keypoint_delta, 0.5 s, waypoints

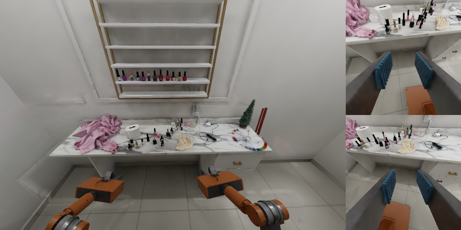R 176 572 328, -17 62 77, 98 1 21, 35. L -300 610 324, 10 61 78, 99 0 -12, 36. Base. Camera 811, 0 55 84, 100 0 0

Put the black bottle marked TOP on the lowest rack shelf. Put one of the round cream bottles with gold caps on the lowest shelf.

R500500500495500499504500501 L500500500495500501504500499 B525505500
